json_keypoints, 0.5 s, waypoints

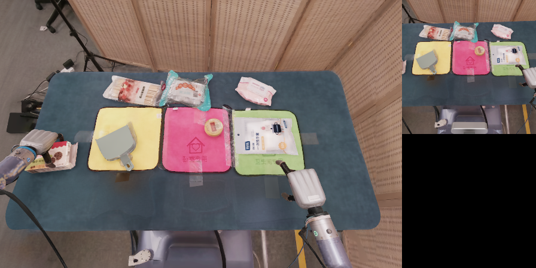R 339 -295 143, 24 56 -79, 87 25 43, 97, tips -44 65 134, -52 153 134, -59 80 103, -62 71 73, -74 69 56. L 439 535 48, -15 -9 -98, 98 9 -16, 96, tips 4 61 143, 14 147 150, 30 78 108, 41 74 87, 54 72 71. Camera 224 -23 829, 36 0 -93, 2 -100 1
{"right": {"points": [310.8, -362.1, 238.4, 288.4, -309.3, 117.7, 390.3, -280.4, 168.6], "thumb": [-43.6, 65.2, 133.8], "index": [-52.2, 152.9, 134.0], "middle": [-59.5, 80.3, 103.1], "ring": [-62.3, 70.5, 73.2], "little": [-74.3, 69.0, 55.9]}, "left": {"points": [457.8, 545.2, 166.5, 496.7, 539.8, 39.1, 382.3, 529.3, 57.8], "thumb": [4.0, 60.7, 142.8], "index": [13.7, 147.2, 150.0], "middle": [29.6, 78.2, 107.9], "ring": [41.5, 73.7, 87.3], "little": [54.5, 71.7, 70.6]}}

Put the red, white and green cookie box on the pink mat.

{"right": {"points": [310.8, -362.2, 238.4, 286.1, -310.1, 116.5, 392.7, -279.8, 169.9], "thumb": [-43.6, 65.8, 133.5], "index": [-52.3, 152.3, 134.1]}, "left": {"points": [441.8, 544.1, 167.4, 494.7, 542.1, 43.4, 372.6, 530.5, 52.5], "thumb": [4.0, 60.8, 142.8], "index": [13.8, 147.0, 150.0]}}
